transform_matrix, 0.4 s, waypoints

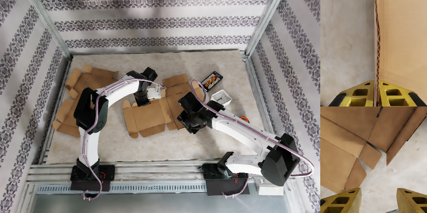R 191 -121 130, 25 25 -93, -66 -66 -36, 35. L 353 81 60, 17 4 -99, -94 -28 -17, 1. Camera -169 -28 936, 49 2 -87, -1 -100 -2
right matrix: 0.703 -0.664 0.255 0.191 -0.711 -0.655 0.255 -0.121 -0.002 -0.360 -0.933 0.130; gripper: 0.035
left matrix: 0.281 -0.945 0.167 0.353 -0.960 -0.279 0.038 0.081 0.011 -0.171 -0.985 0.060; gripper: 0.001

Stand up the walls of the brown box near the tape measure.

right gripper: 0.036
left matrix: -0.100 -0.983 0.154 0.376 -0.994 0.105 0.023 0.064 -0.038 -0.151 -0.988 0.044; gripper: 0.000
